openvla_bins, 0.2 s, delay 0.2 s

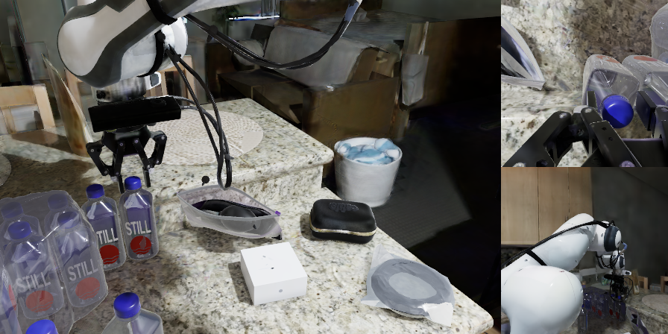R -218 31 736, 2 90 44, -90 21 -39, 44. Camera 541, 0 -88 -47

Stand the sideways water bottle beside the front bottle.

131 122 125 129 128 129 1
